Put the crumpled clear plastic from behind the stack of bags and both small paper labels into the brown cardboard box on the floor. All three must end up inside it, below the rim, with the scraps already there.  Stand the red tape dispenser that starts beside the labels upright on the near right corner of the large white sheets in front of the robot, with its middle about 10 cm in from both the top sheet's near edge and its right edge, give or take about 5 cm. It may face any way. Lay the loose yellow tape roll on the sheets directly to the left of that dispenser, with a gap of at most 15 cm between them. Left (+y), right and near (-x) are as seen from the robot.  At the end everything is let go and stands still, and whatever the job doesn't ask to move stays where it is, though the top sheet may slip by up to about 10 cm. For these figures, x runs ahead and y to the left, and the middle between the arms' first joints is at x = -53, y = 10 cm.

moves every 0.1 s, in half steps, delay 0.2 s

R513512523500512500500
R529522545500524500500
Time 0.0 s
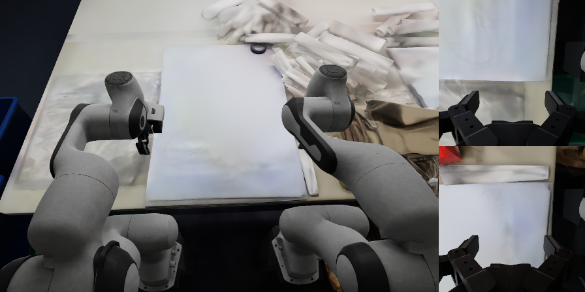C560 R575701375500600500502500400085e579616257 L435701370498600500503500400085e440615252

R541534565500534500500
R552542576498540501500
R555546584496542500500
R556546585496542500500
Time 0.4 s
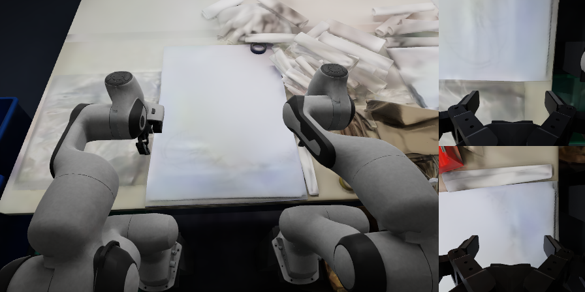C560 R579703381500600502490502401085e578614263 L435701370498600500503500400085e440615252

R554546586496542500500
R554546586497544499500
R554544586497544499500
R554544586498544501500
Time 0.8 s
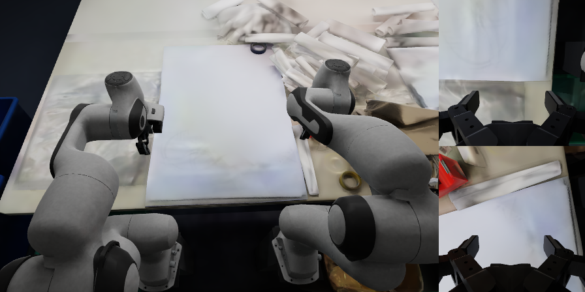C560 R586709392500600501470501405085e577609278 L435701370498600500503500400085e440615252

R554544586498544501500
R554546586498544501500
R552546587498544501500
R552546587498544501500
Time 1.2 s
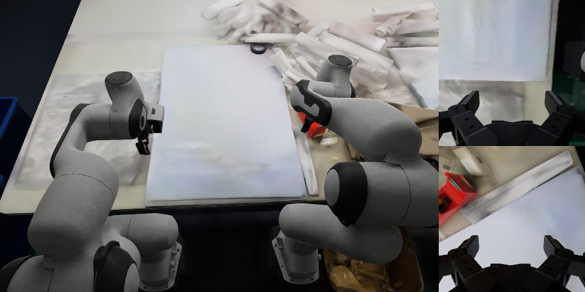C560 R593715403500600501450501413085e578608292 L435701370498600500503500400085e440615252

R552546587498544501500
R553548589498544501500
R553548589498544501500
R553548589498544501500
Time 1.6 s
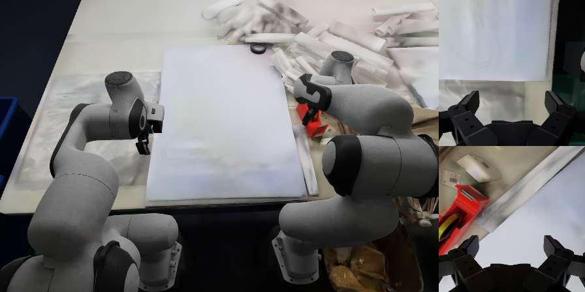C560 R600720414500600501433501426085e581609306 L435701370498600500503500400085e440615252

R553548589498544501500
R553548589498544501500
R553548589500546500500
R551548590501546502500
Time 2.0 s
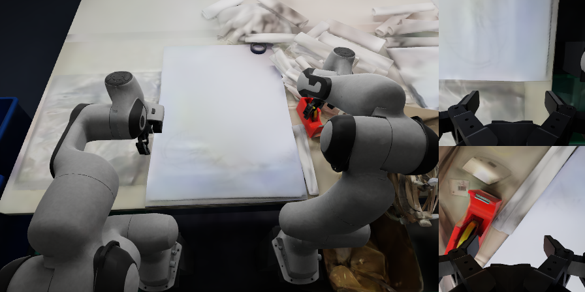C560 R607726425501600500419501441085e583613319 L435701370498600500503500400085e440615252

R551550590501546502500
R551550590501546502500
R538538569501532502500
R535540561499530503500
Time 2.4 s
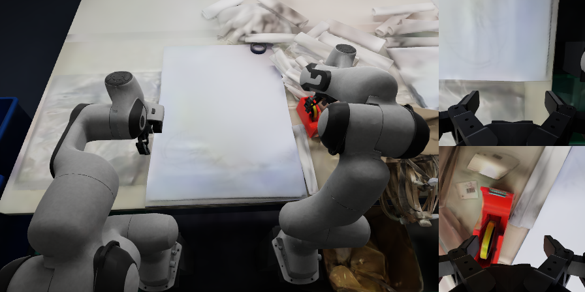C560 R614732436501600500408501460085e586618331 L435701370498600500503500400085e440615252

R530540553499526503500
R528540549499526503500
R520532535498520501500
R513534523498512501500
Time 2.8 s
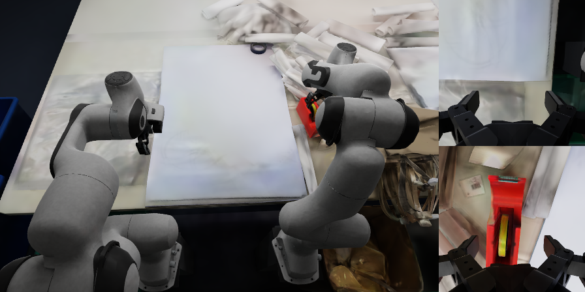C560 R618736444501600500404501472085e588623339 L435701370498600500503500400085e440615252

R508534514499508503500
R506532509
R506530509
R506530509
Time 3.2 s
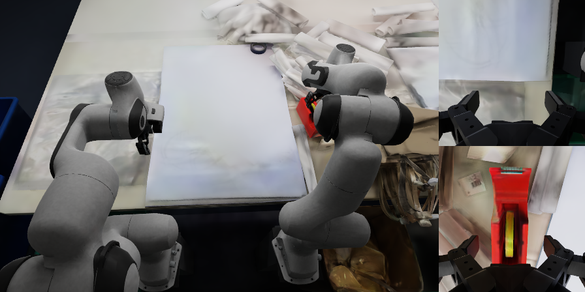C560 R619741446500600499403500476085e589626343 L435701370498600500503500400085e440615252

R506528509
R506528509
R506528509
R506522509
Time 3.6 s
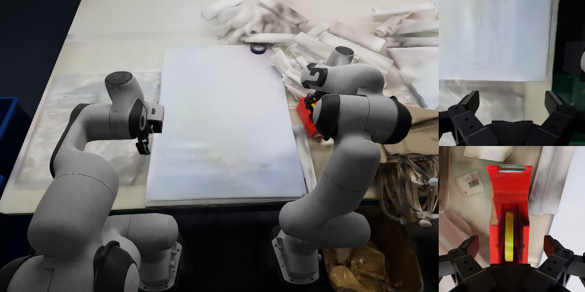C560 R619744446500600499403500476085e589627344 L435701370498600500503500400085e440615252

R505516507
R505510507
R505508507
R505506507
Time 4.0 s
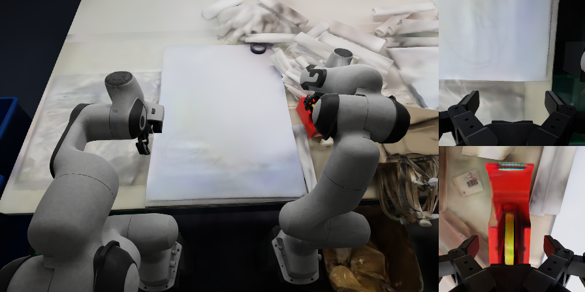C560 R619745446500600499403500476085e589628345 L435701370498600500503500400085e440615252

R505508507
R504508505
R503506503
R501504504
hold
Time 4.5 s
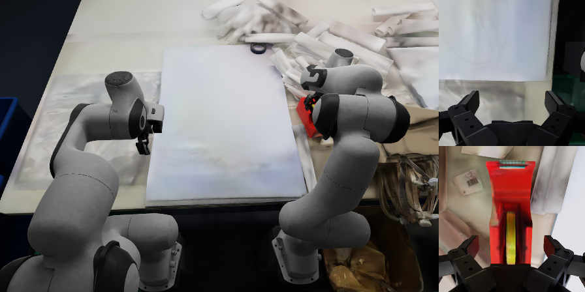C560 R620746447500600500403500478085e590628346 L435701370498600500503500400085e440615252

hold
hold
hold
hold
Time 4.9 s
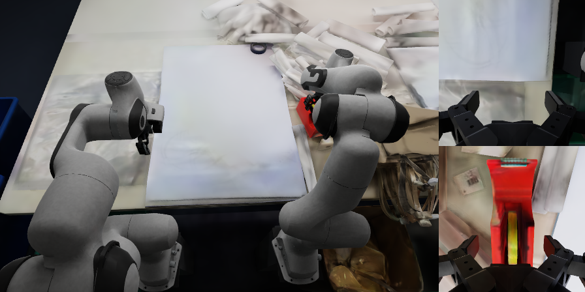C560 R620746447500600500403500478085e590629346 L435701370498600500503500400085e440615252

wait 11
R502518499
R501532502
R501536504
R501540504
R501538504
R501534504
R501530504
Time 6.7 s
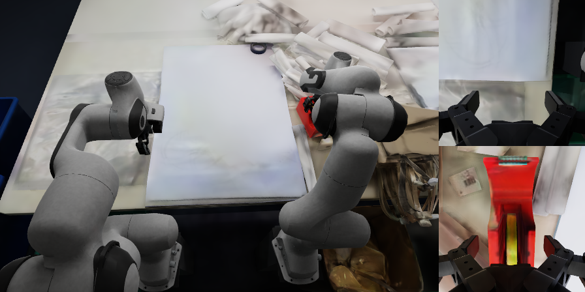C560 R620751447500600499402499478085e590630348 L435701370498600500503500400085e440615252

R500526504
R500524504
R499524503
R501522502
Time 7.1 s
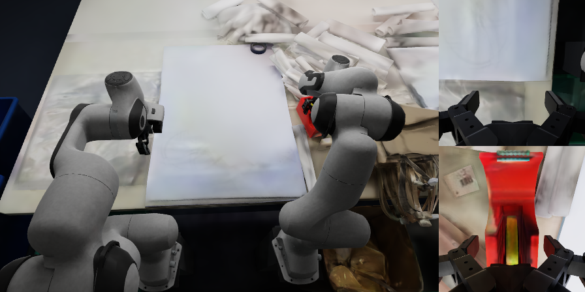C560 R620755447500600499402499478085e590632349 L435701370498600500503500400085e440615252

R501516502
R501510502
R501506502
R501504502
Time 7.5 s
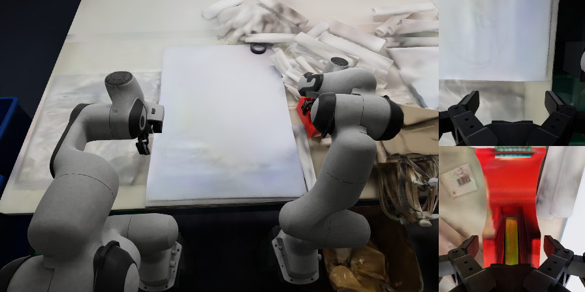C560 R620757447500600499402499478085e591633350 L435701370498600500503500400085e440615252

R501504502
R500504500
R499504498
hold
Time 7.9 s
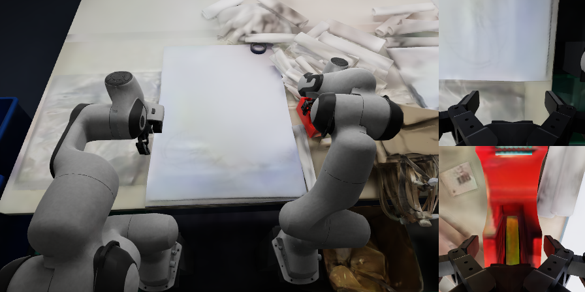C560 R620757447500600500402500478085e591633350 L435701370498600500503500400085e440615252

hold
hold
hold
R500498500500498500460
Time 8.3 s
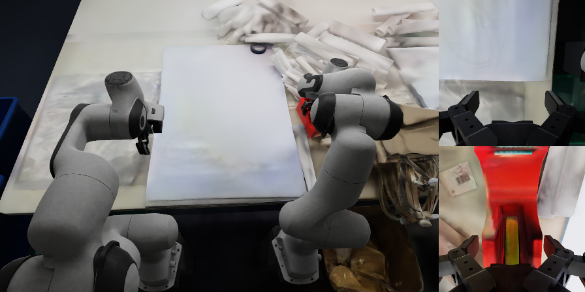C560 R620758447500600500402500478085e591633351 L435701370498600500503500400085e440615252

R500498500499498498460
R500498500499498498460
R500498500499498498460
R502498499499500498460
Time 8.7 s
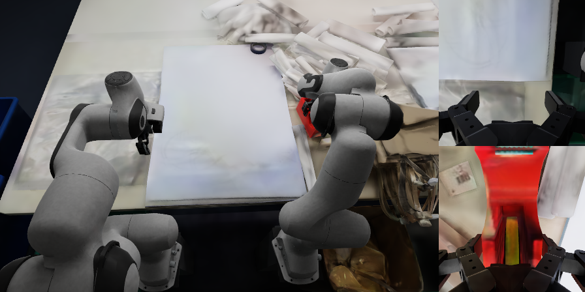C560 R620758447499600500403499477064e591633351 L435701370498600500503500400085e440615252

R502498499499500498460
R502498499499500498460
hold
hold
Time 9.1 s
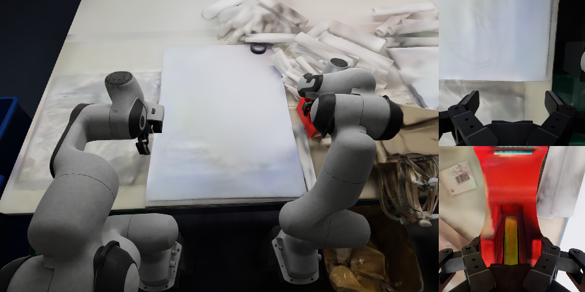C560 R620758447499600500403499477064e591632350 L435701370498600500503500400085e440615252

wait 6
R506480489
R510462477
R516424455
R522388431
R506378422503508507490
R483376421506516515490
R454398422510526524490
R431424424510534530490
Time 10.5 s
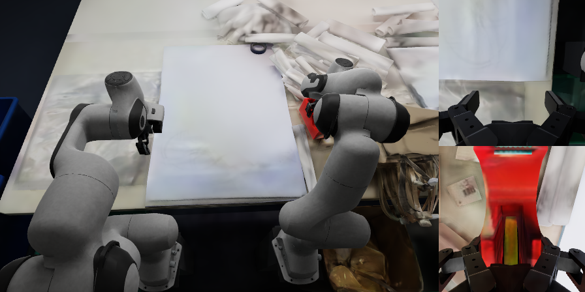C560 R622751440497600501402497480064e590627344 L435701370498600500503500400085e440615252

R419446422509530527490
R418456423508524520490
R423458421506516509490
R427454419504510499490
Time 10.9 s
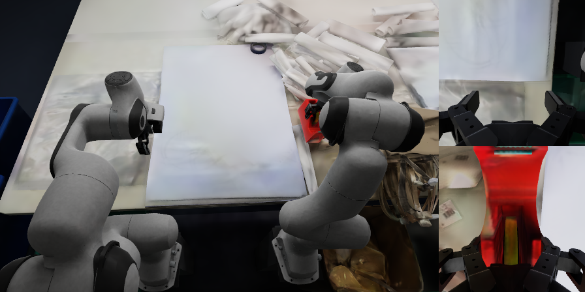C560 R612747430484599504401484494064e589620334 L435701370498600500503500400085e440615252

R431450418503506492490
R431448418503504490490
R434446416502502488490
R438448415502502488490
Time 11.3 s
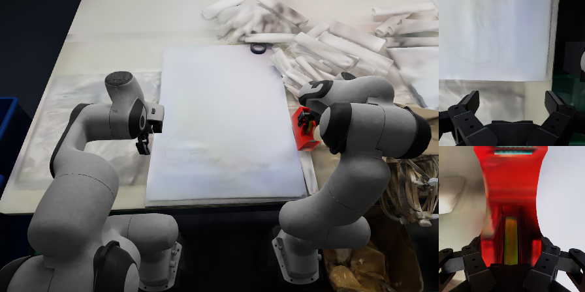C560 R603748419484599504401484497064e586616326 L435701370498600500503500400085e440615252

R444448415502502488490
R446450414504502488490
R448450413504502488490
R448452413504502488490
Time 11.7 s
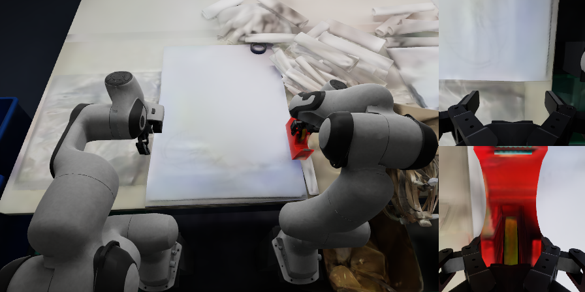C560 R594748406488599501401488496064e582612317 L435701370498600500503500400085e440615252

R451452414504502490490
R451452416504502490490
R453452415506502489490
R454452417506502489490
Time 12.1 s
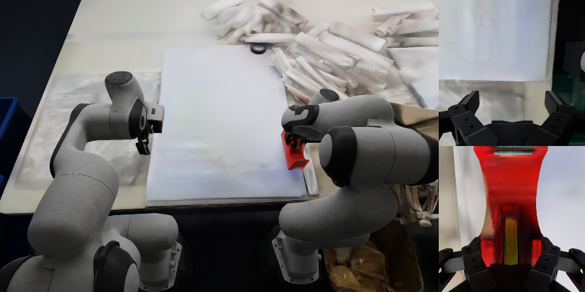C560 R586748393491600498401491495064e579609306 L435701370498600500503500400085e440615252

R456452416506502489490
R456454416506502489490
R460468421506502489490
R466480430506502489490
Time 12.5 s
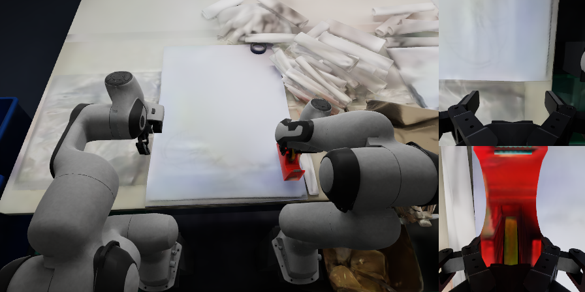C560 R579747380495600497400494494064e576608294 L435701370498600500503500400085e440615252

R476482451507502491490
R487492477508504493490
R493498499509504494490
R496504510509504496490
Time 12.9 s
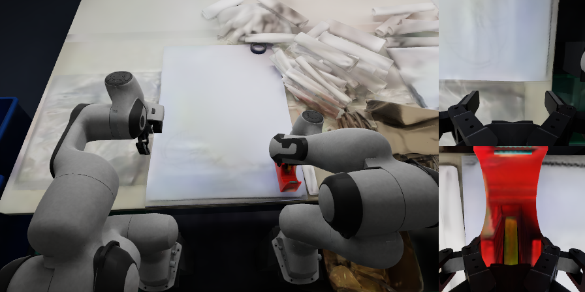C560 R574750369498600496400498494064e574608286 L435701370498600500503500400085e440615252

R495506515507502497490
R494506517507502497490
R493500520506502498490
R492498523506502498490
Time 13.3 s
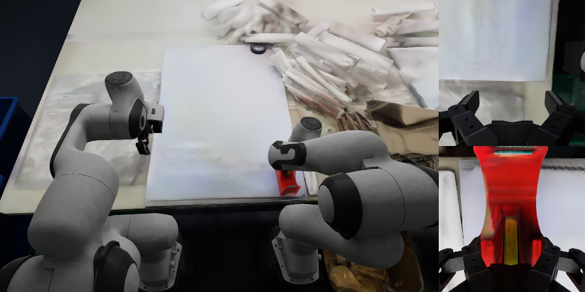C560 R575753367499600498400499494064e574608287 L435701370498600500503500400085e440615252

R493498525506502498490
R493496525506504498490
R494496522506504498490
R493498520
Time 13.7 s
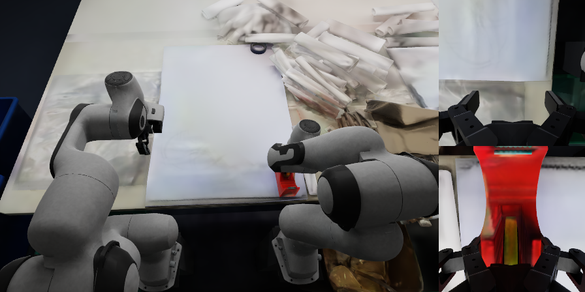C560 R575756367499600498400499494064e574608290 L435701370498600500503500400085e440615252

R494498517
R494496517
R495496515
R495496515
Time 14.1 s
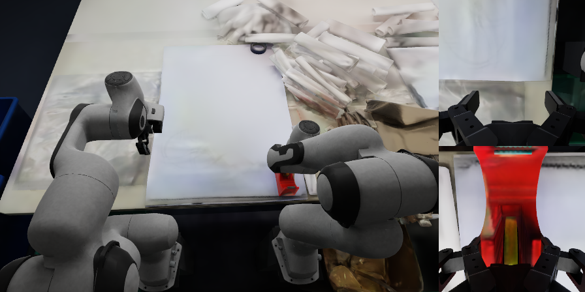C560 R575756368499600499400499495064e574608292 L435701370498600500503500400085e440615252

R495496515
R495494515
R495494515
R494494513
R494496513
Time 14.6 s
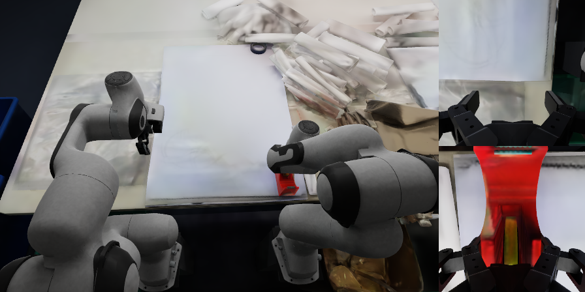C560 R574756368500600500400500495064e574608292 L435701370498600500503500400085e440615252

R496496510
R499496507
R500496504
R501496502
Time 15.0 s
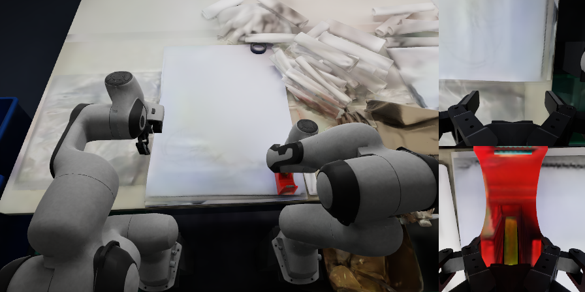C560 R574756370500600500400500496064e575608293 L435701370498600500503500400085e440615252

R501496502
R502496499
R502486499497498499518
R503478501495498498518
R503458501488500498518
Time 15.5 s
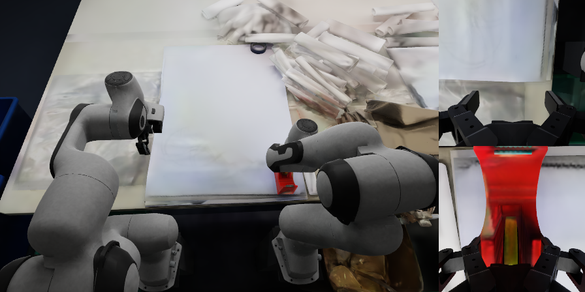C560 R574756370500600500400500496064e575608293 L435701370498600500503500400085e440615252

R502442495481500497512
R507414484472500494500
R512390480464500491500
R526386479462504491500
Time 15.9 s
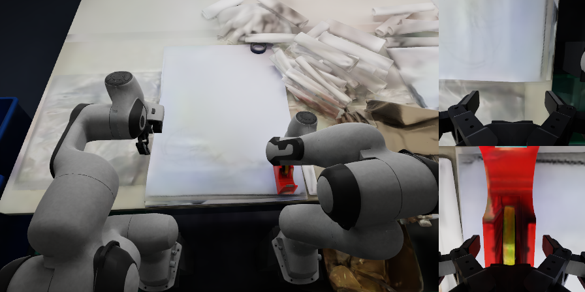C560 R573748373501600495400501495082e574608289 L435701370498600500503500400085e440615252

R541392477464508491500
R562442473481518495500
R578488469495526498500
R590524462507530501500
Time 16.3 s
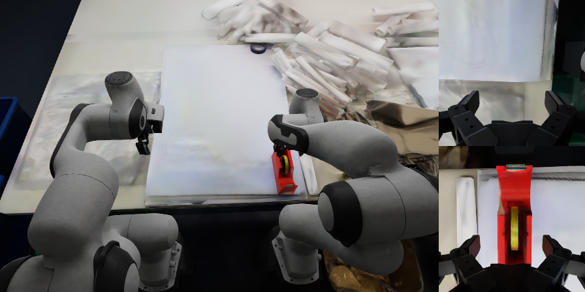C560 R576731374505598482400505498082e573609282 L435701370498600500503500400085e440615252

R596540455512532502500
R596548455518530502500
R592548455520530503500
R588546456520528503500
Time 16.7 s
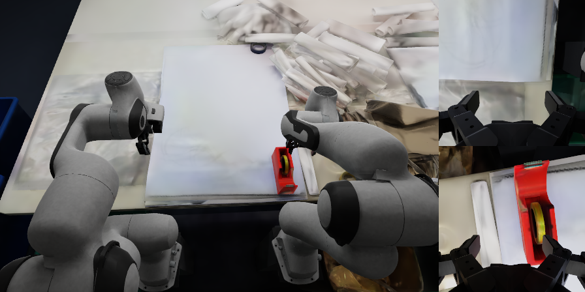C560 R590733374502599488401504514082e573609280 L435701370498600500503500400085e440615252

R588544456520528503500
R589544458513526501500
R589544458507526501500
R588544461501526502500
